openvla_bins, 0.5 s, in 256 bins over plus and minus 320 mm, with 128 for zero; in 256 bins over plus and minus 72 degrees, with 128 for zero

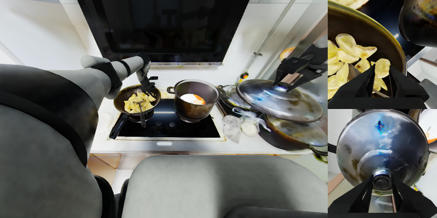R 470 -90 362, 0 70 71, -34 -67 66, 42. L -84 -93 653, 33 71 62, 78 16 -60, 32. Base. Camera 559, 0 -70 -71

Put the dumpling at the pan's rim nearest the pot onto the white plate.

128 128 128 128 128 128 0 129 123 123 128 128 128 86 128 128 128
